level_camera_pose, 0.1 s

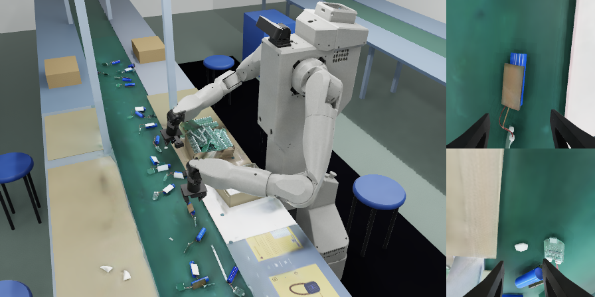R -291 1260 1894, -22 94 27, -84 -4 -55, 35. L -132 1245 1409, -8 98 18, 93 1 37, 55. Camera 1310, 0 56 83, 100 0 0
R427815724478594527416496445035 L467811602492598518593501537055

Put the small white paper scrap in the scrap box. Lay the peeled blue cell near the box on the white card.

R426816726478593530417498444035 L465812603493598517594501534054
